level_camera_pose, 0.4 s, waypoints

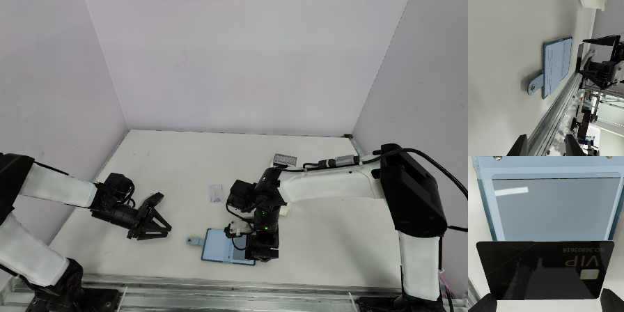R 97 619 339, 5 100 -1, 11 0 99, 84. L -191 599 368, 88 47 -9, 47 -88 -4, 31. Camera 664, 1 65 76, 100 -2 0
R524655335505600499511500599084 L452650342588547491547412496031

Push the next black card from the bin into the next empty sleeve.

R516653337511599499511500599074 L452650342588547491547412496032
